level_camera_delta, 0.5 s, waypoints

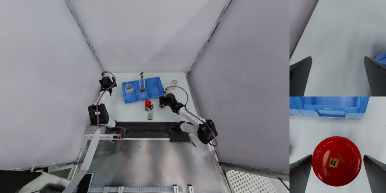R 196 859 466, -24 61 76, 96 2 29, 87. L -373 784 626, -31 46 83, 94 1 35, 87. Camera 977, 0 86 52, 100 0 0

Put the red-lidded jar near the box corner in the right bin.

R499502502502498499501 L500500500500500500501
